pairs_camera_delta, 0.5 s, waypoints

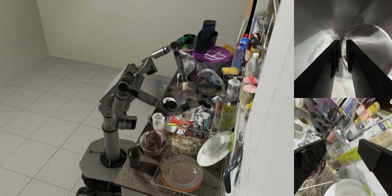R 323 41 1664, 73 -16 66, 58 -37 -73, 65. L 494 60 2200, 57 74 36, -8 49 -87, 12. Base. Head -2 42. Camera 1236, 0 -83 -56

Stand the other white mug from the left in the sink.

R: position x=+0 y=+0 z=+0 rotation rx=+0.0 ry=+0.1 rz=+0.0 grip=-1 | L: position x=+2 y=+3 z=+0 rotation rx=+0.4 ry=+0.2 rz=+0.0 grip=+26 | base forward=+0 left=+0 turn_left=+0.0 | head pan=+0.2 tilt=-0.2
